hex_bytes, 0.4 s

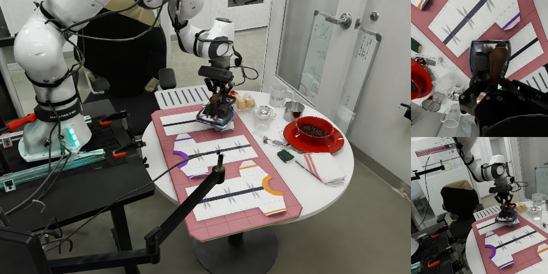R 59 735 1285, -3 100 2, -92 -4 39, 26. Camera 894, 0 59 81, 100 0 0

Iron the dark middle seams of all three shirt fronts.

96274A7F38037F0459FFC
